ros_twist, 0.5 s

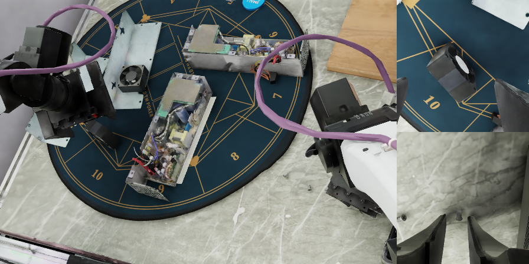R 242 -201 16, 23 -10 -97, -42 -91 -1, 21. L 334 291 79, 38 24 -89, 45 -89 -5, 87. Camera 5 -206 701, 42 36 -83, 19 -93 -31

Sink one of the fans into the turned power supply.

right_twist: {linear: {x: 0.000, y: 0.000, z: 0.000}, angular: {x: 0.00, y: 0.00, z: 0.00}}
right_gripper: {position: 0.020}
left_twist: {linear: {x: 0.004, y: -0.007, z: -0.035}, angular: {x: -0.04, y: 0.06, z: -1.09}}
left_gripper: {position: 0.076}
